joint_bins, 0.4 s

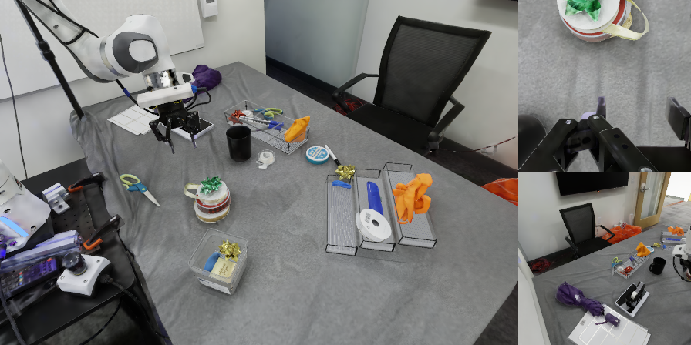R joints 16 10 -15 -144 -31 146 -39, 444 -48 130, -5 -34 -94, -92 38 -9, 61. Camera 255 -730 624, 41 62 -67, 81 -58 -4

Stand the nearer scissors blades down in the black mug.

145 133 136 117 93 120 157 128
